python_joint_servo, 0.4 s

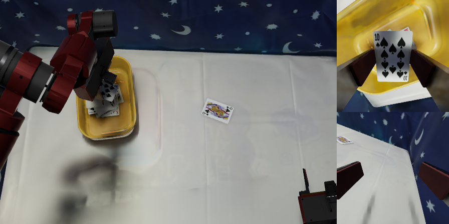R joints 57 -91 -66 -116 64 27 -75, 319 -421 99, 94 1 -35, 12 -95 29, 92. L joints -25 117 105 -65 143 57 111, 554 183 85, -5 -8 -99, -96 29 3, 55. Camera 37 -20 1186, 38 1 -93, 3 -100 0
right.servo_j([0.995, -1.596, -1.153, -2.031, 1.111, 0.469, -1.311])
right.gripper.move(0.092)
left.servo_j([-0.444, 2.042, 1.826, -1.136, 2.503, 1.002, 1.937])
left.gripper.move(0.055)

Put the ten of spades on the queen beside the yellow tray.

left.servo_j([-0.455, 2.052, 1.820, -1.127, 2.503, 1.018, 1.924])
left.gripper.move(0.051)
